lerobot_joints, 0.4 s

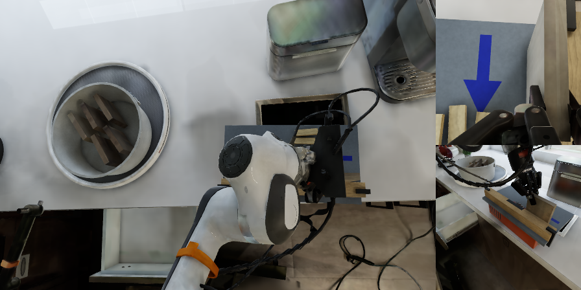R joints -10 3 -13 -122 -43 132 -90, 518 -318 175, 1 -56 -83, -100 -7 3, 17. Camera 456 -173 881, 17 17 -97, 9 -98 -16
{"j1.pos": -9.7, "j2.pos": 2.9, "j3.pos": -12.7, "j4.pos": -122.5, "j5.pos": -43.1, "j6.pos": 132.3, "j7.pos": -89.5, "grip.pos": 19}

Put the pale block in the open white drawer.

{"j1.pos": -8.8, "j2.pos": 1.8, "j3.pos": -11.8, "j4.pos": -123.7, "j5.pos": -43.4, "j6.pos": 131.4, "j7.pos": -87.9, "grip.pos": 0}
